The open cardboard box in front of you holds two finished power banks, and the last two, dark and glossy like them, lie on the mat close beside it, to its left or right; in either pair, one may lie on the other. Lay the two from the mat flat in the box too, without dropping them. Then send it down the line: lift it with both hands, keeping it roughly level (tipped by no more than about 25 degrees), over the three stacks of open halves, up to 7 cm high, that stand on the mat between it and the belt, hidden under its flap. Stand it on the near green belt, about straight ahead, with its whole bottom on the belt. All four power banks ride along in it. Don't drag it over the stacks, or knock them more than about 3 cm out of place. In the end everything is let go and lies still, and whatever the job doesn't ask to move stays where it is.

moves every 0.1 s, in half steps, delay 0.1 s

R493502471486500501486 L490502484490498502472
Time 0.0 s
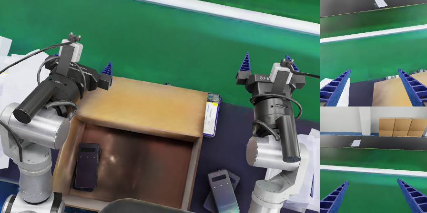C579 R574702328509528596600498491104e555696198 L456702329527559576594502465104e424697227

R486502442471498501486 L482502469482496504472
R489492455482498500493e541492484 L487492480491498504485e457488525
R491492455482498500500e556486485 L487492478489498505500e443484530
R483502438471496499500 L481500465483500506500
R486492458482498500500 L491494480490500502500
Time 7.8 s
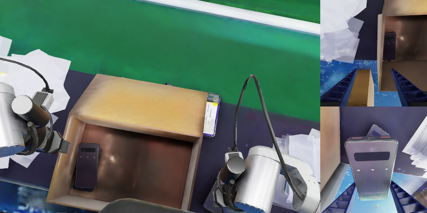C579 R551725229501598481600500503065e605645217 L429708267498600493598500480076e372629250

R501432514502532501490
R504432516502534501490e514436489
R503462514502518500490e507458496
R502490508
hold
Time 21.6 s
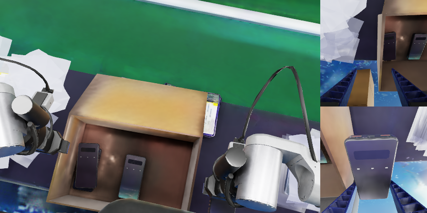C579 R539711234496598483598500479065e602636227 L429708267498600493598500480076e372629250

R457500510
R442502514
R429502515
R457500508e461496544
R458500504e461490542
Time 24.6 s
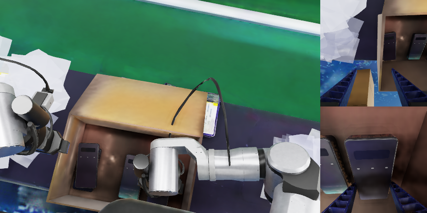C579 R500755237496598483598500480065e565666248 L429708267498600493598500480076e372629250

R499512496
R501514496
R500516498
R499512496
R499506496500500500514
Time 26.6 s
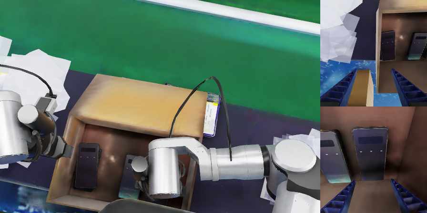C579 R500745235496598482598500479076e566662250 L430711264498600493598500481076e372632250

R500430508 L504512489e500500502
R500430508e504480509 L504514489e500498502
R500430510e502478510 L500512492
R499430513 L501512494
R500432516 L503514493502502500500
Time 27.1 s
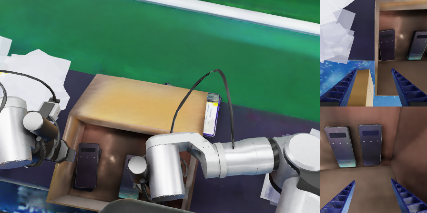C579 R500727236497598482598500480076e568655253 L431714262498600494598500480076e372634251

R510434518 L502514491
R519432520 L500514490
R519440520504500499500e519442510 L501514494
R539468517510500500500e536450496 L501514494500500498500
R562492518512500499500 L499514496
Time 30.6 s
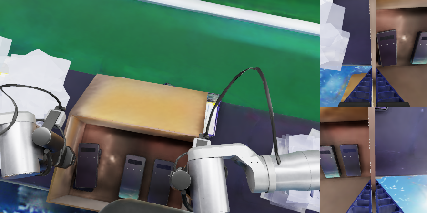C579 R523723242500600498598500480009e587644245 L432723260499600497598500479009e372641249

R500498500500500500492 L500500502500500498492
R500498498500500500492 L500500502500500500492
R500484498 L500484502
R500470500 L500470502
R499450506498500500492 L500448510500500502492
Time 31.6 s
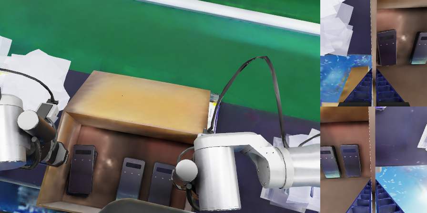C579 R523704241499600492598500480009e588633246 L432705259499599490598499480009e372628251

R499456515 L501454520
R500486510 L502486516
L500498508
L500498508
L500498508
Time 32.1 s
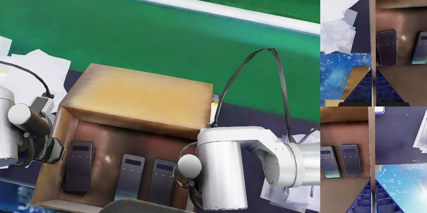C579 R523697243499600493598500480009e588627247 L433697261499600491598499479009e373623252

L500498508
L499498506
L499498504
L499498504
hold
hold
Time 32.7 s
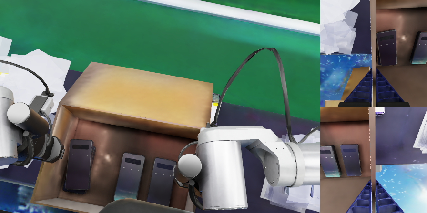C579 R523697243498600493598500480009e588627246 L433697262499600492598499479009e373624253

hold
R510500526 L511500528
R519500553502502500492 L520500557502500501492
R524500566 L525498570
R523500564 L524498566502500500492e531512542
R524498566504502499492e503482497 L526498566504500499492e530498538
R524498566e500480500 L524498566
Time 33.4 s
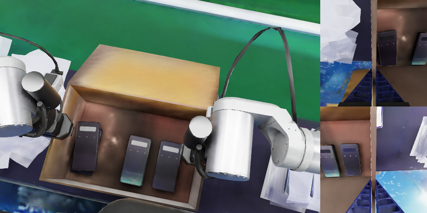C579 R528697257499600494598500480009e590627245 L438697276499600494598500479009e380632262

R524498566 L524498566502502500492
R524500566502504500492 L524498566
R524500566 L524498566502500500492e533490533
R524498566503504497492 L523498564e532480531
R522498567e488486511 L524496566504500499492
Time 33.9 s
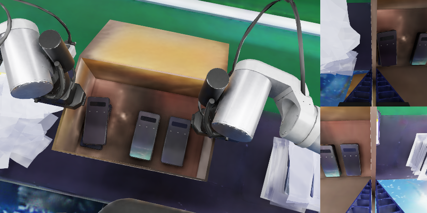C579 R534696274499600496598500479009e589625246 L444697294499600496598500478009e389634272

R524500566504502499492e488486511 L526498566
R525498564 L526496566502502500492
R524496566504502499492 L526496566502500500492e542482529
R524496566 L524496566504500499492e541474527
R524494568506502499492 L524492566506500501492
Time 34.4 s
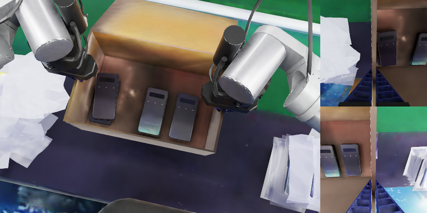C579 R541696290499600499598500478009e585623249 L450696311500600498597500478009e399632279

R524494568508502498492 L526492566508500498492
R524492568510502498492 L524492566508500498492
R524492568510502498492 L524492566508500498492e541480519
R525488570509502496492 L526490566508498498492e543476517
R522488569510502498492e469486518 L522488565510498498492
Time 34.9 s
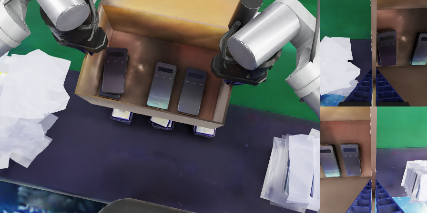C579 R547695307501600505598500478009e579623253 L457695329501600504597500477009e410630285

R524488568510502498492 L523488564510500498492
R525488570510502498492 L526488568510500498492
R524488568511502495492 L526488566510500498492
R524498568512502497492 L524498566512500497492
R525508570512502497492 L526508566512500497492
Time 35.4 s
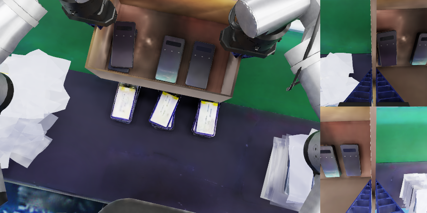C579 R553693325503599513598500478009e571622258 L463693346503599513597500477009e423628288

R522510558510504498492 L524510556510498498492
R514532534508502498492 L514532534506498499492
R506556517 L508556517
R501556506 L503558503
R501556504501500498492 L500558502502500500492
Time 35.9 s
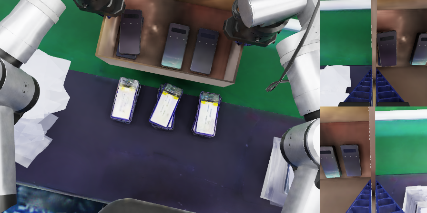C579 R556702334504598519597501478009e563627261 L466701355504598518597500478009e433631289

R501562504 L503564503
R501556498501500498492 L503558497502502500492
R502544501e501530498 L504544501
R503540505 L505540503
R501532504 L503532503
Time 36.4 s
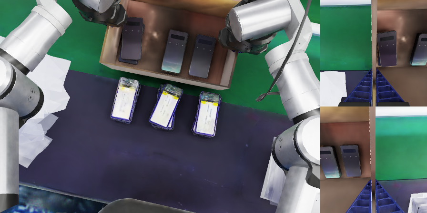C579 R556715335505598520597500478009e562635261 L466715356505598520598500478009e433638288

R501520506 L503520505
R507514521508500498492 L509514519508500498492
R510514533512500497492 L509514531512500497492
R510514535514500497492 L512516534514502497491
R510516533515502494492 L512518532514502497492
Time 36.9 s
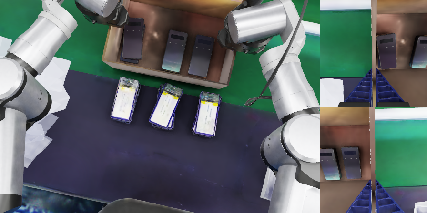C579 R557721339505597526597501478009e559638262 L467721360506597525598500478009e436641288

R508518525511500495508 L509518522512502497508
R506516517507498496500 L508518515508500498500
R504512507503500497527 L505512505504502499527
R504506499501502498527 L505508497500502500527
R504504499500502498516 L505506495498502500515
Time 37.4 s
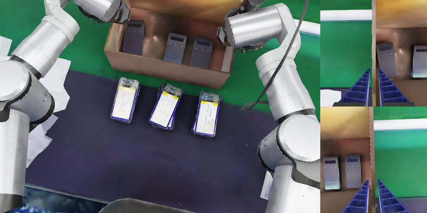C579 R558723344507594533597501477027e558640262 L468723366507594533598500478027e437643287

R506504499 L507504494
L505502497
L505500497
L503500497
R500474492 L502474489
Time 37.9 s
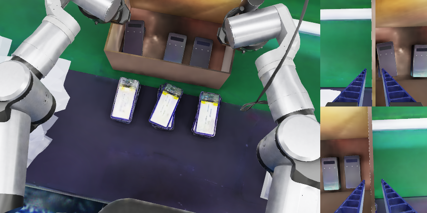C579 R558724344508594533597500477036e559640261 L468724365507594532598500478035e436643287

R496448484 L498448484
R493426479 L499430478
R488420474 L502418473
R492412473 L502410473
R488410474 L502408473e462472497
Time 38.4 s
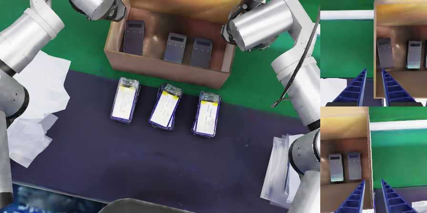C579 R558708339508594532597500476036e570632258 L466708360507595531598500479035e425637288

R491446488 L505444485e481490496
R493484497e505502497 L507486494
R498502499e502512500 L499504496
R494502499
hold
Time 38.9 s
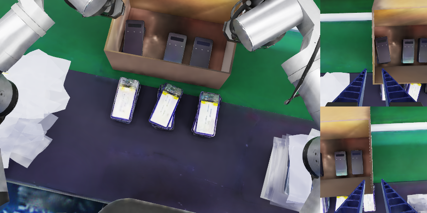C579 R557699336508594533597500477036e574628257 L467699357508594532597500478035e421633288

hold
hold
hold
hold
hold
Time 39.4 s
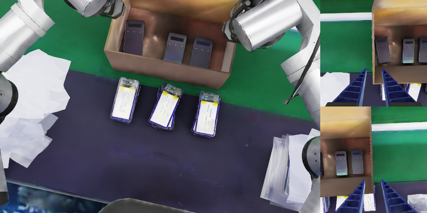C579 R557699336508594533597500477036e574628257 L467699357508595532597500478035e421633288

hold
hold
hold
hold
hold
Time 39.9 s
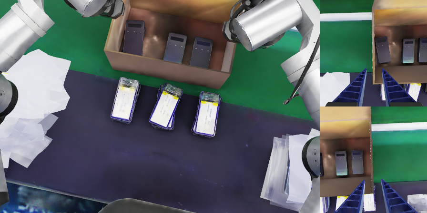C579 R557699336508594533597500477036e574628257 L467699357508595532597500478035e421634288

hold
hold
hold
hold
hold
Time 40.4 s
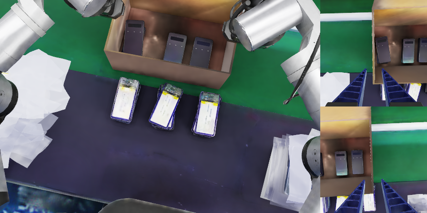C579 R557699336508594533597500477036e574628257 L467699357508595532597500478035e421634288

done
